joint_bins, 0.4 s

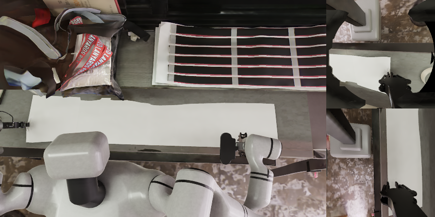R joints -19 94 -81 -101 -133 -81 80, 181 -431 38, 17 -1 -98, 98 -3 17, 28. L joints -4 -59 127 72 74 44 23, 258 430 37, 25 -22 -94, 3 98 -22, 9. Camera 4 -201 1147, 28 6 -96, 1 -100 -6

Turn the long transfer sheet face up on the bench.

128 128 128 128 128 128 128 115 128 124 129 125 129 125 131 0
